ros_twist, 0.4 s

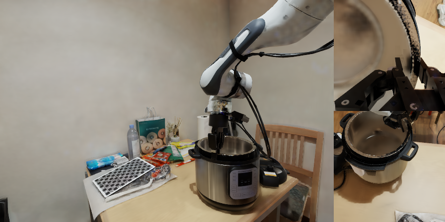R 552 -36 232, -10 27 -96, -33 90 29, 27. Camera 150 453 515, 82 -55 -15, -57 -82 -6

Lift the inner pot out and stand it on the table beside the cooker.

twist: {linear: {x: -0.003, y: 0.006, z: 0.028}, angular: {x: -0.04, y: -0.01, z: 0.00}}
gripper: {position: 0.000}
